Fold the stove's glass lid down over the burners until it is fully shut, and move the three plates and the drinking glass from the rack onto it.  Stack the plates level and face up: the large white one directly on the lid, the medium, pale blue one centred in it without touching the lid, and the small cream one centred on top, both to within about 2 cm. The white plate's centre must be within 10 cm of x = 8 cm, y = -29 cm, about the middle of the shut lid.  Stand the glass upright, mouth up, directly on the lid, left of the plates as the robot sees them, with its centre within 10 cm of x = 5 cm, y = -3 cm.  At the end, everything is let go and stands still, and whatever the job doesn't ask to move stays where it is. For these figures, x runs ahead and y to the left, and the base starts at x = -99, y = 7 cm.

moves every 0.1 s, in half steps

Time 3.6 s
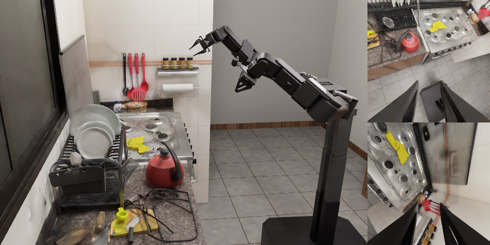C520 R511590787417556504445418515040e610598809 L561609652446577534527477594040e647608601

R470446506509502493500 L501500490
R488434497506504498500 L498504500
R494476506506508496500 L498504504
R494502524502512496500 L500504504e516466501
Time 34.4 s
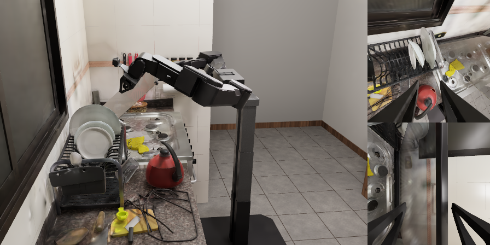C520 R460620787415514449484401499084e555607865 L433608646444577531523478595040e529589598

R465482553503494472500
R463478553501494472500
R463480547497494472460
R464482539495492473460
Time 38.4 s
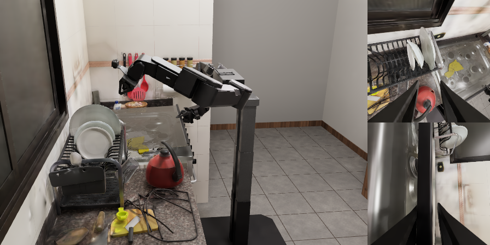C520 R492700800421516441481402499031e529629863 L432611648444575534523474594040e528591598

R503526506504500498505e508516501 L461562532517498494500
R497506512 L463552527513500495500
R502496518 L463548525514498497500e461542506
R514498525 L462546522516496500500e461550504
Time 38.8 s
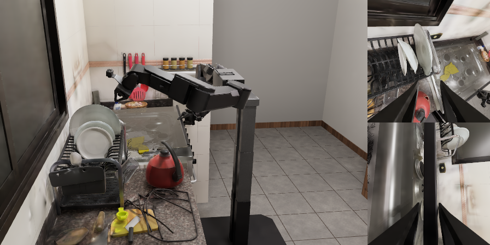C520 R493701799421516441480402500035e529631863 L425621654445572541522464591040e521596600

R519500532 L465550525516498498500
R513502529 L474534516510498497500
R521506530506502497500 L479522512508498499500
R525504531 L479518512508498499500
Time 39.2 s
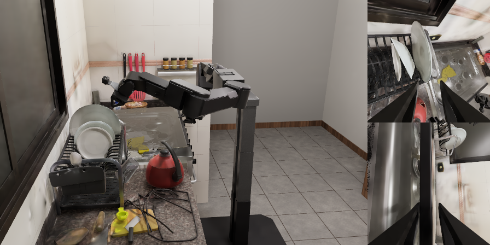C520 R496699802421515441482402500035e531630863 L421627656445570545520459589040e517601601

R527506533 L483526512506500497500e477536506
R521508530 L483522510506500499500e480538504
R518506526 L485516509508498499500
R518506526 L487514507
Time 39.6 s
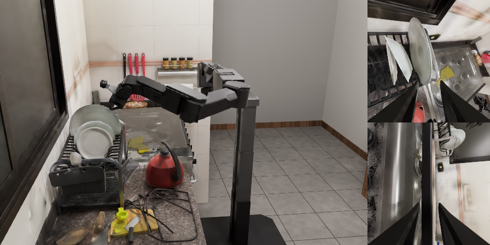C520 R499699804421515441481402500035e532629864 L418631658446569547520456587040e514606601

R516506526 L487512507504498500500
R516506526 L487516509506500499500
R516506524 L489518507506500499500e488528503
R512506521 L490512503e490524503
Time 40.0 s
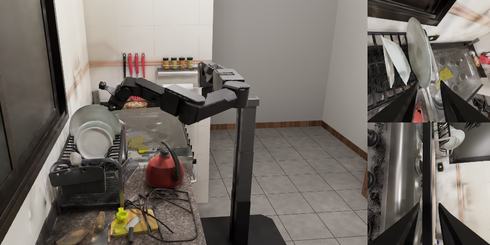C520 R501699806421515441481402500035e532628864 L417632660446568549520453586040e513608602

R506508519 L494508503
R504506517 L496502502
R504506517 L496502500
R505506515 L496502500
R505506515 L496504500
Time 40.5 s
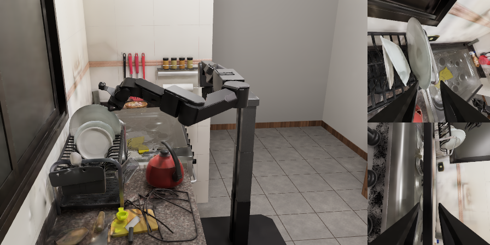C520 R501699807421516441481402499035e532628864 L416632660445567550519453586040e512609602

R503506512 L498504502
R501506506 L500506500
R502504504 L500504500
L500504500
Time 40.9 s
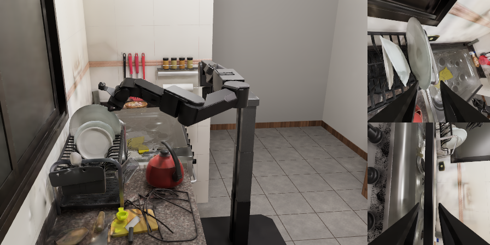C520 R502699808420517442481402498035e533627864 L416633660445568550519452586040e511609602

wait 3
L489508509496500500500
L478514518492500499500
L475522526494500499500
L478526524
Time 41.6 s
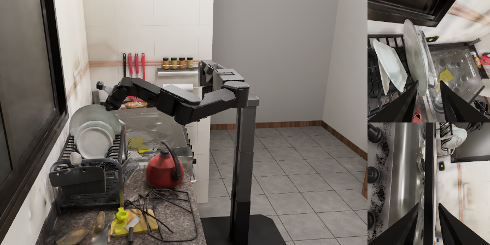C520 R502699808420517442481402498035e533627864 L413633664445568549520454587040e508609605

L479534512
L479540510
L483534510
L487526511
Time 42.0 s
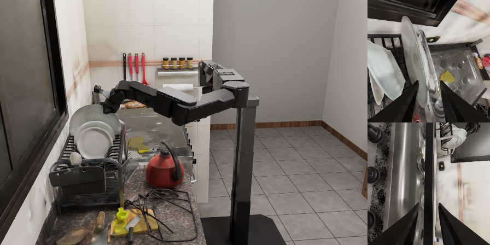C520 R502699808420517442481402498035e533627864 L409638667445568548519454587040e504611608

L494518501498500500460
L498514498498500500460
L500510496496500500474
L502506502498502500495
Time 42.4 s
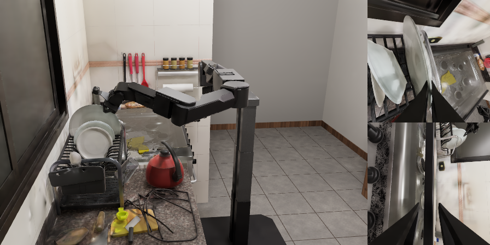C520 R502699808420517442481402498035e533627864 L408640666445569547518455587004e504611608

L504504504e498510500
L504504504
L504508504
L504492504
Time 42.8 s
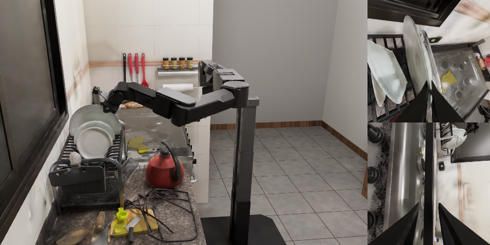C520 R502699808420517442481402498035e533627864 L408640666445569547518455588004e504612608

L504472504
L502452504
L499438506
L496412502
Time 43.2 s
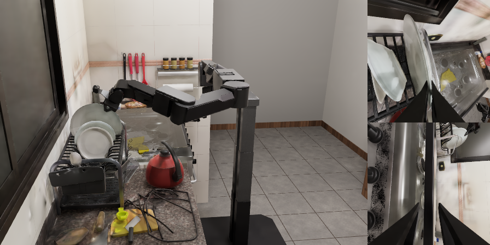C520 R502699808420517442481402498035e533627864 L409637666449572546517456588004e503609609

L496388502501500506497
L492368499503498508497
L488358497503496510497e496456518
L488358495503496510497e494458520
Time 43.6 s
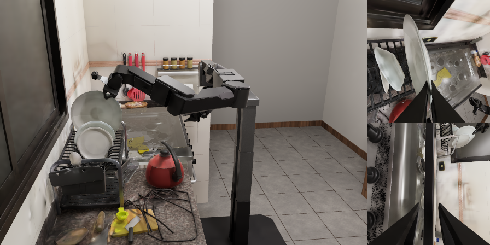C520 R502699808420517442481402498035e533627864 L410621667451574546517457589004e502602612

L490362497505498513497
L495400493505498511497
L495434491505496511497
L497466490503496506497
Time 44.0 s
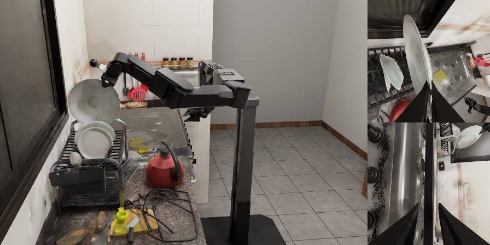C520 R502699808420517442481402498035e533627864 L409609667449572546518456588004e501598614

L497470492503498506497
L499470492503498506497
L499472492503498506497
L498474496503498506497
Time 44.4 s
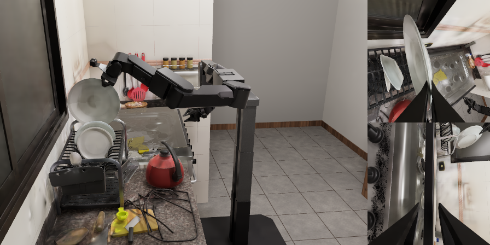C520 R502699808420517442481402498035e533627864 L409608667448571547518455588004e501597614

L498478496
L500486496
L500494498
hold
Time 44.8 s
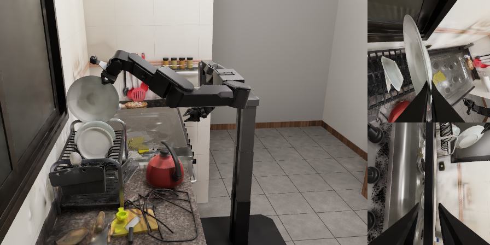C520 R502699808420517442481402498035e533627864 L408606667446570547519455587004e502597614

hold
hold
R496482504496496498540 L514502517493506505497
R491462509494494495540 L529500535489510511497
R482440518494498497540 L549500559483518514497
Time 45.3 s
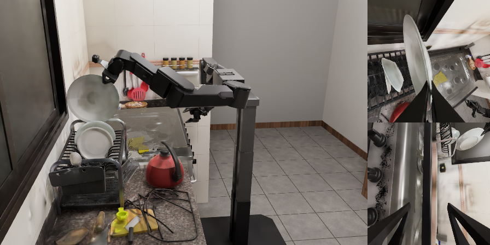C520 R503696811424520438476403498074e535622865 L410605670444569546522459589004e502597614

R479430510490496499532 L557502572478524516497
R478436502490494501520 L552506563481522514497
R476434502492494501508 L551510559481520514497
R476432504490494499500 L551512557480518516497
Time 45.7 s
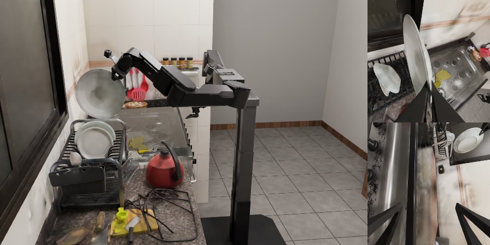C520 R501686813428521434471404501099e541609865 L419604681442568544537474589004e503596613

R476432504492496501500 L549510555483518514497
R478434502492494501500 L551514559481520514497
R480432502488492499500e517440486 L550518561478520516497
R482440502492494501500e513446485 L545520557483518512497e491508505
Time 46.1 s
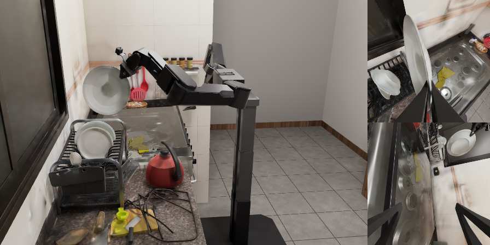C520 R497674816431518430470405505099e546598863 L426604690439567542548489587004e504594613

R492470497 L545526559481520514497e487510507
R495490491 L546532569482524516497
R497498490 L540538560483520510497
R497498490 L540550560481520508497
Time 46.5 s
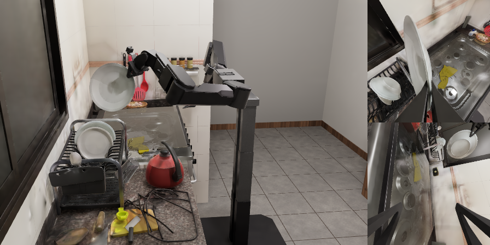C520 R497672817431518430470405505099e547594862 L433606699436564542558504581004e502594615

R497498490 L538552560479522514497
R497498490 L535544552483518510497
R497498494 L537552556481520510497
R496500496 L535556558479522514497
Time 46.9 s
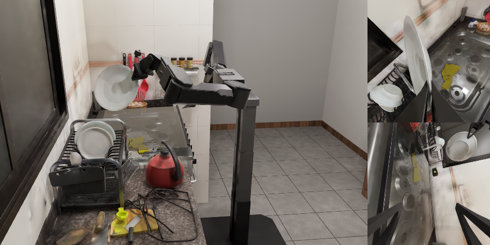C520 R497671816431517429470405506099e547594862 L437611708433562542565521573004e500593618

L532550547483518508497
L535556550483520508497e474516522
L531560551480520516497e471520527
L530560545485516509497
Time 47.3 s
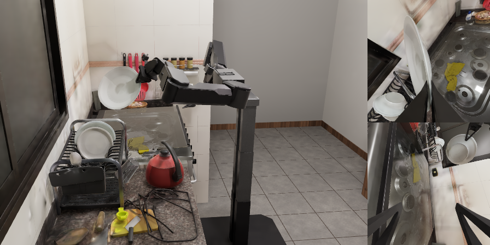C520 R497671815432517429470405506099e547594862 L442617716431559542569536562004e496594622

L535570550481520506497
L531568551479520512497
L526562543483516508497
L532568545483520506497
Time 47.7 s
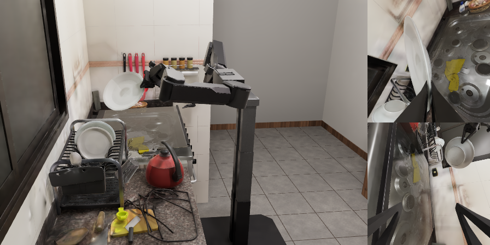C520 R497671815432517429470405506099e547594862 L445625724430557543571550549004e492594628

L530568545481520512497
L526564539483516508497
L534570545483518506497e468524541
L534570547481520512497e468526545
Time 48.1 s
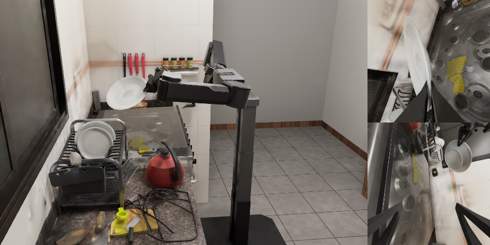C520 R497671815432517429470405506099e547594862 L448633732428554544569563535004e487595635

L530566541483516506497
L534568543481518506497
L532566545481520512497
L528562539485516509497
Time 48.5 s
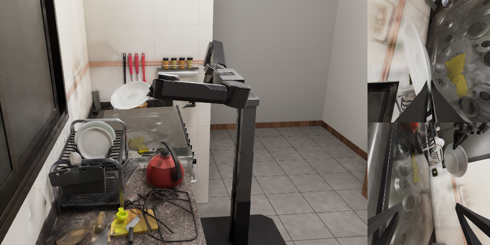C520 R497671815432517429470405506099e547594862 L453642740428552546566573519004e483595644

L530566539483516508497
L528566541481518512497
L527560535483514506497
L530564541483516508497e477530554
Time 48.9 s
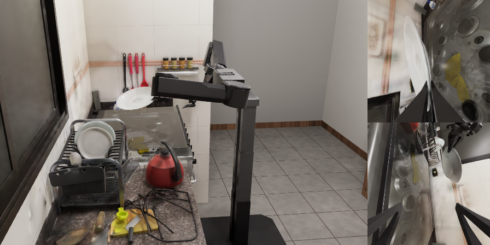C520 R497671815432517429470405506099e547594862 L458650748429550549559581502004e479596655

L522564540483516514497e478536558
L517562532485510507497
L519564536483512508497
L514562540483514512497
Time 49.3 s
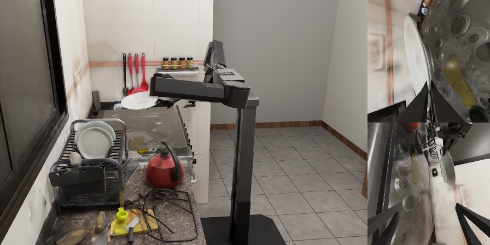C520 R497671815432517429470405506099e547594862 L461658756430548552550586487004e476600664

L514566538483510510497
L515574536487508509497e483560549
L513576533487508507497e484576539
L509584535489506505497
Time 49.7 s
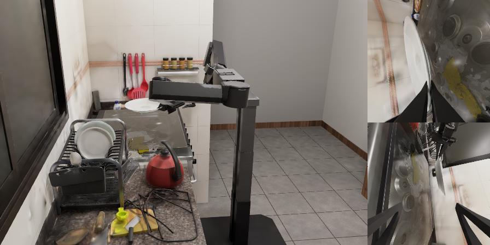C520 R497671815432517429470405506099e547594862 L464669763430547553540588475004e474608674

L508558525494504503497
L506556521e492568515
L500568518498500500497e494592503
L498584518501496494497
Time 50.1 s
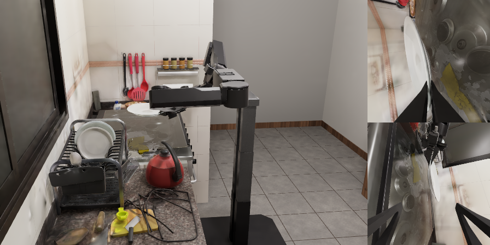C520 R497671815432517429470405506099e547594862 L465680768431547555537588471004e473619678

L499566508
L499546510e502564500
L505540515e503572494
L507550511505496492497
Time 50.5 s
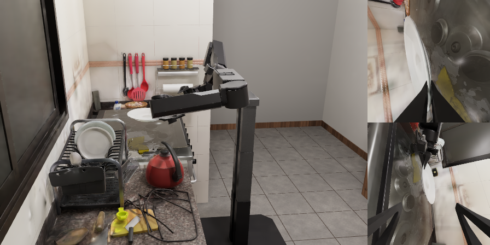C520 R497671815432517429470405506099e547594862 L465687771431547555537588471004e473630679

L506546503
L498524500
L502524498e505546486
L510530501e508556485
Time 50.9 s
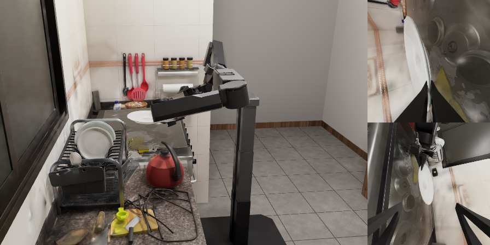C520 R497671815432517429470405506099e547594862 L465690771430546555535589470004e473634678

L510530499503496492497
L505532494
L498522496
L502526496e507538491
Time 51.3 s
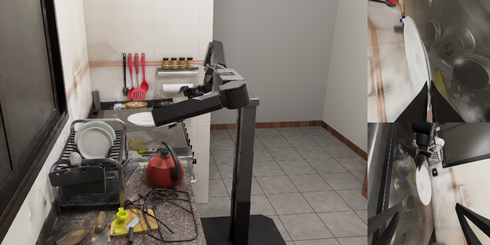C520 R497671815432517429470405506099e547594862 L465693771430547554536588470004e474639677

L509526495e507538491
L506518497503496494497
L508512499
L506506501
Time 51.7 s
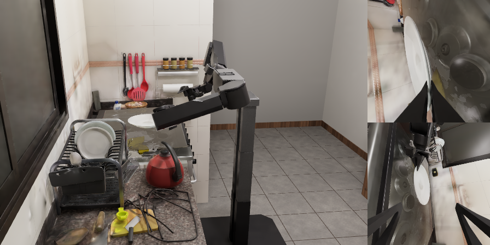C520 R497671815432517429470405506099e547594862 L465695771431548554537588470004e474643676

L506506499
L506506499
L506508501
L506508501
L506506501
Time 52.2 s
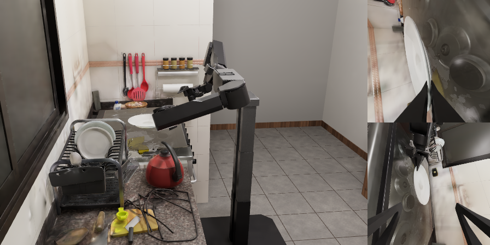C520 R497671815432517429470405506099e547594862 L465696771431548554538588471004e475643676

L504504500
L502506500
L502506500
L502504500
hold
hold
L500504498
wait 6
L498500500500500500514
L496496502500500500514
